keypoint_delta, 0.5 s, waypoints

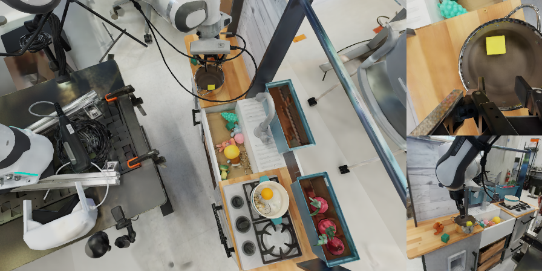R 35 787 555, 12 97 -23, -99 12 3, 41. Camera 883, 0 95 32, 100 0 0

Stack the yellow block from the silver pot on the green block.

R492495491495497488504494480
